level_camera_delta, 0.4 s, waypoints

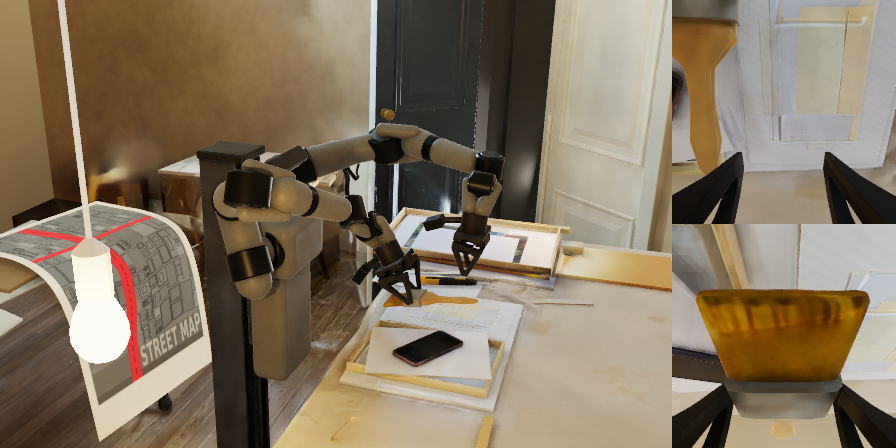R 173 743 1574, 48 85 -20, 39 -1 92, 62. L 297 684 1592, -7 100 4, 37 -1 93, 50. Base. Camera 834, 0 34 94, 100 0 0

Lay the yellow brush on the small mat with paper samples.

R508500514499498499489 L498495496499501500499 B500500500
